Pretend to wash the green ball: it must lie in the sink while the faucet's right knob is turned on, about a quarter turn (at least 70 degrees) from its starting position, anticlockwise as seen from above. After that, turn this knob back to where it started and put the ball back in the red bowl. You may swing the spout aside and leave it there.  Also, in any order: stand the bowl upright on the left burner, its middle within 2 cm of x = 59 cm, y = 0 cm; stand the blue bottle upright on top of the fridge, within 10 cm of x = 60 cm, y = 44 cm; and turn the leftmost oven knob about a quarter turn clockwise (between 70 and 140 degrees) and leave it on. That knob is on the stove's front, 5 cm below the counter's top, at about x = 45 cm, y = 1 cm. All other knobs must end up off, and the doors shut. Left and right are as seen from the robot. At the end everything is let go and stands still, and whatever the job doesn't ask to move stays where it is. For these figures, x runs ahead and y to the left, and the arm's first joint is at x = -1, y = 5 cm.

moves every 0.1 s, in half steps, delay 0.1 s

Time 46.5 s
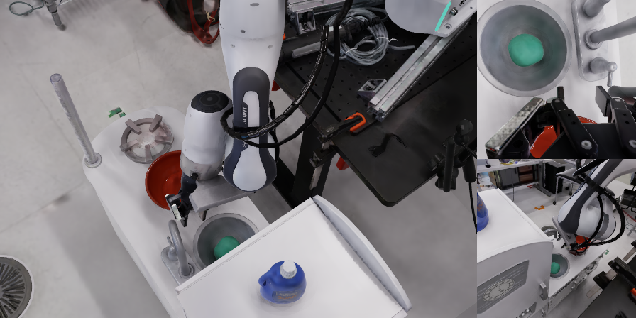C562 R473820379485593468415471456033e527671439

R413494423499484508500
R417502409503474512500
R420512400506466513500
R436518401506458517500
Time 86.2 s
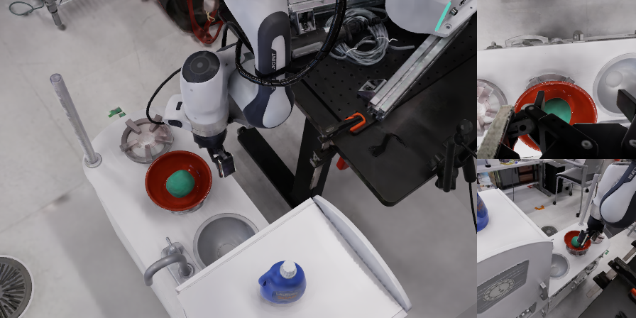C562 R489811412504600497553495415088e529648442

R517556504506496495500e516546448
R519560504506494495500e520552443
R521564506506494495500e523556441
R523566507506494495500e525560441
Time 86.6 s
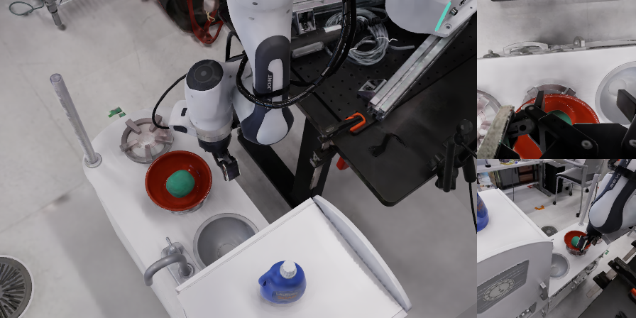C562 R492817413505600499553496415088e531652436

R525566509504494496500e529562440
R527566509504494498500e533564440
R529564507502492498500e536564442
R529562505502492500500e538564445
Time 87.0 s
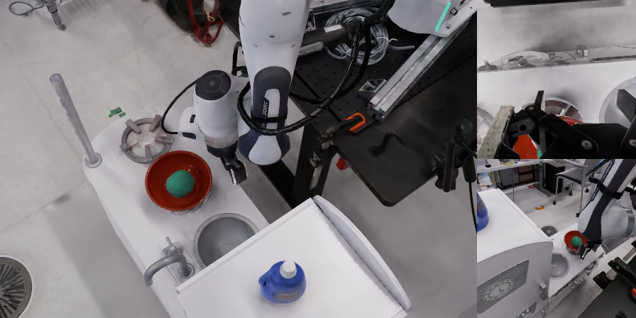C562 R497826415506600501553498415088e536660427

R527560505500492500500e540562449
R525556503500492502500e539560453
R523552503498492502500e539558457
R520548500498492502500e536554464
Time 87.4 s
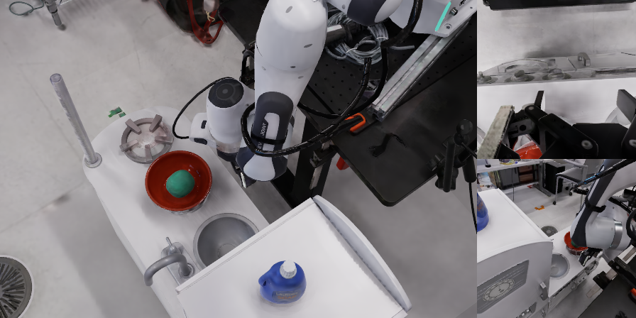C562 R501832416504600503555500416088e542666419

R518542500498492502500e533548470
R514538498498492502500e528542477
R510532499496494502500e522536481
R506524497496494500500e515528488
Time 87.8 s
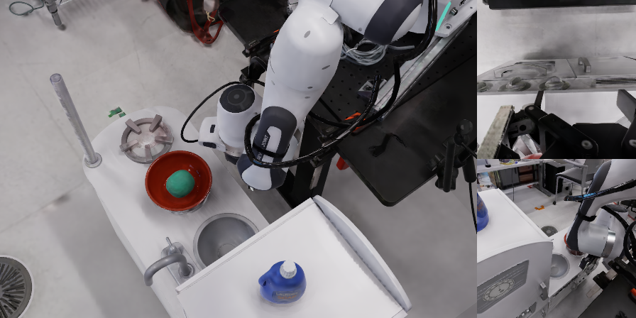C562 R504836417502600503556501417088e546671415

R500518498e507520495
R498514496
R498512496
R500510496
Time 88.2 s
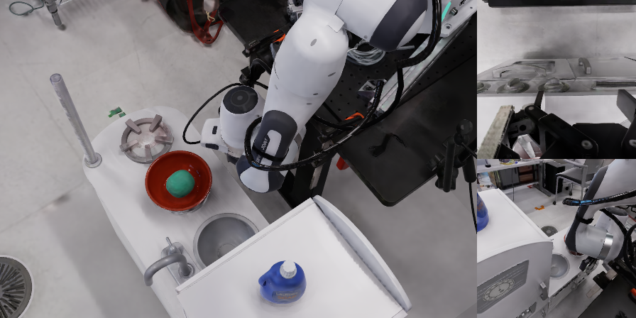C562 R504837417501600503557501418088e548673414

R502510498
R502510500
R502508500
R500506500
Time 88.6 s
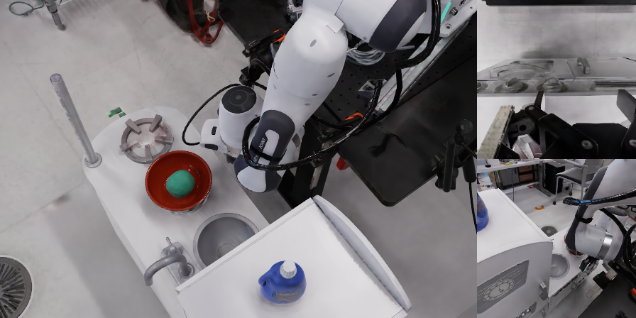C562 R505838417502600501558500419088e548673414

hold
hold
hold
hold
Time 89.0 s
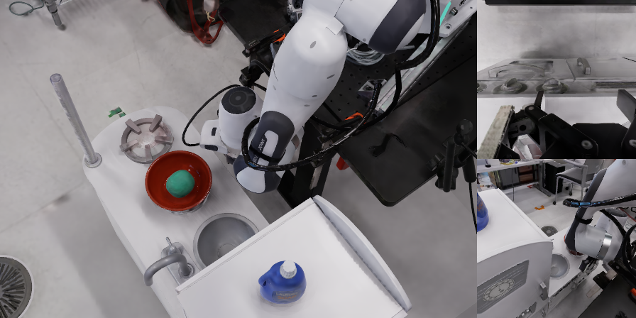C562 R504839416502600501558500419088e548675414

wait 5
R502508502500500502500
R502520504500500504500
R501550506499500508500
R499580508497500512500
R497596508497500512500
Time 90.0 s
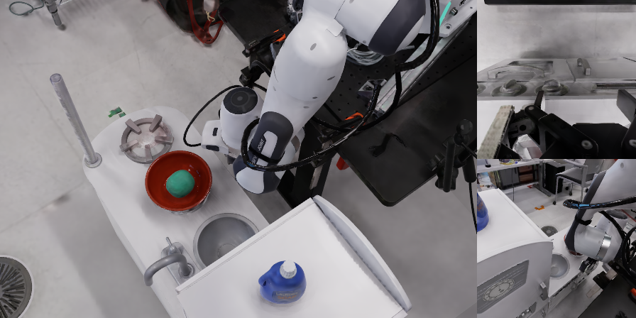C562 R505842417500600501558500419088e547678415

R493602509497502510500
R487584508499502508500
R482564502499502508500
R483538496499502508500
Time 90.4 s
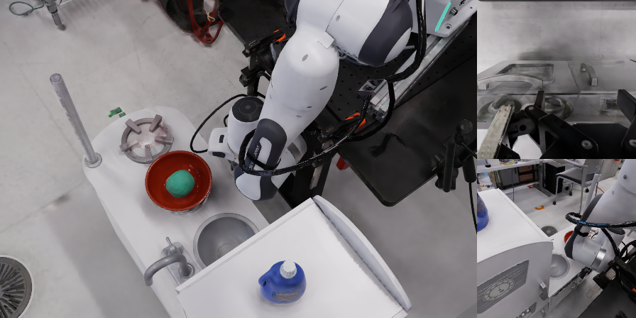C562 R506855419499600500559501419088e547688418

R483520494499502508500
R485510494499502506500
R487504495
R490502499
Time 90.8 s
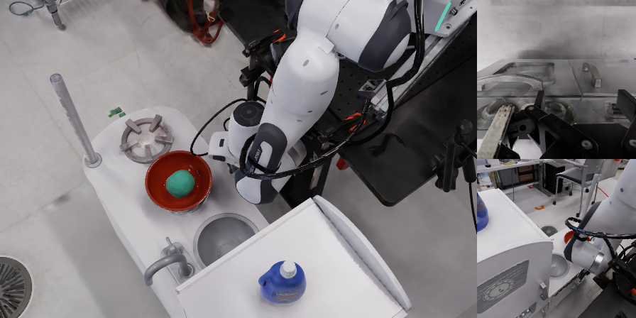C562 R505857418497600499559501419088e547692419

R492502501
R494504503
R496504502
hold
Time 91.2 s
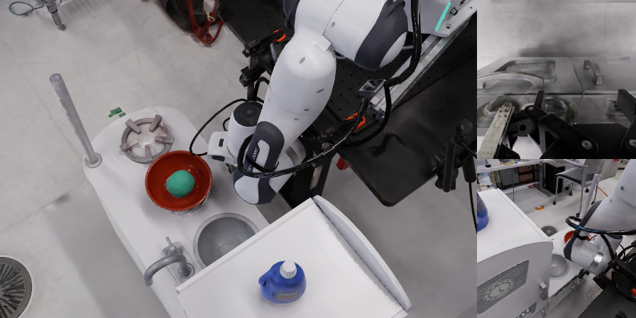C562 R504857418496600499558502418088e546693420

hold
hold
hold
hold
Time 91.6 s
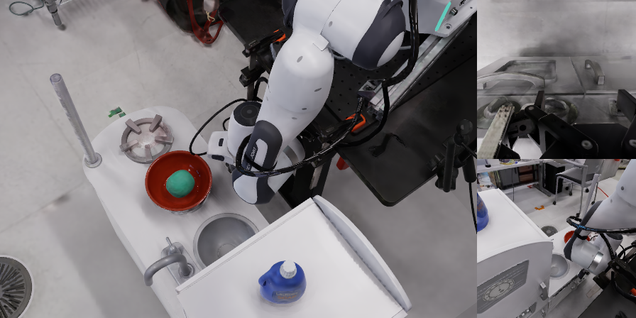C562 R504857418496600499558502418088e546693421

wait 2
R502506498
R502512498
R505520491498500496500
R509526487493500495500
R512520483487500489500
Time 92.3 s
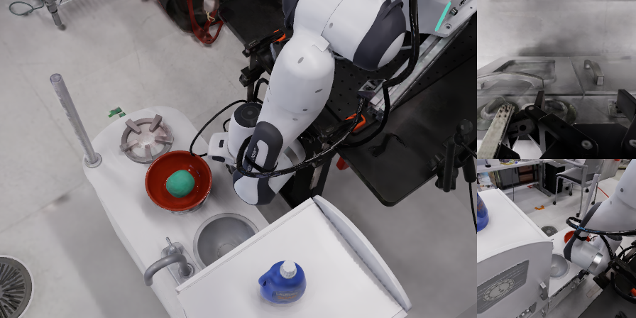C562 R505858418496600499558501419088e546694421

R514512480480500486500
R514502478474500481500
R511494477469502479500
R506484479467502478500
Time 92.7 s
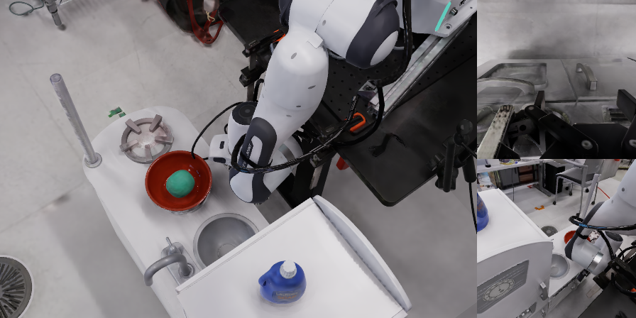C562 R507861416502600491559491419088e542695425

R506474479465502476500
R508468479465502476500
R510464479465500474500
R510464481471498477500
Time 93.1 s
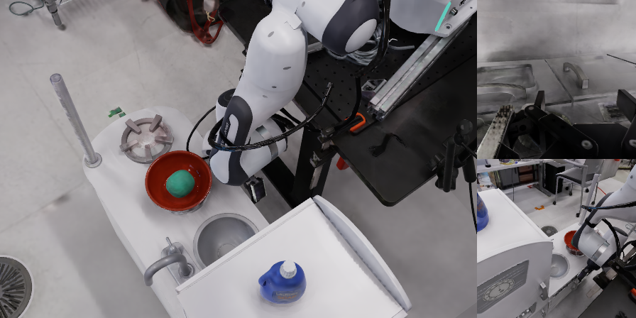C562 R507861415511596476556474421088e536694431

R512466483476498481500
R510470485485496488500
R508472485491496491500
R509474487493496493500
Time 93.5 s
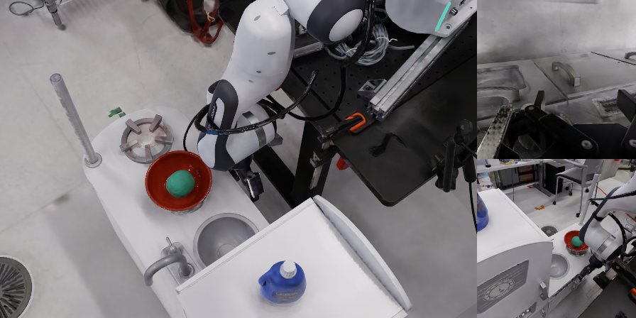C562 R507860414516593468554464423088e533692435

R511474487495496493500
R509476489495496493500
R509478495497498494500
R508484501
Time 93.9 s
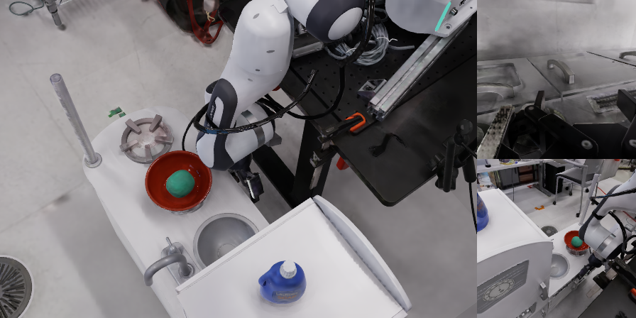C562 R508858412518593466555462425088e533691435

R507492505
R506496503
R506498501
R506500499
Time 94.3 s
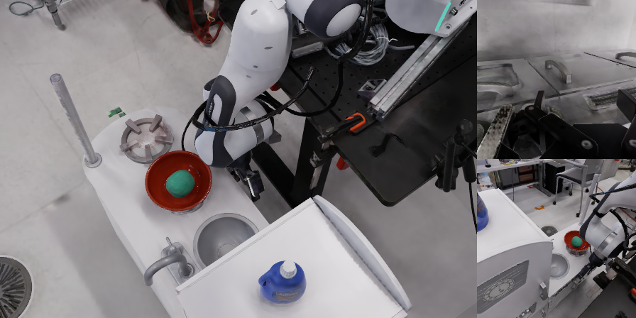C562 R508856413519592466554461426088e532689436

R506502499
R504502500
R504502500
R504502500
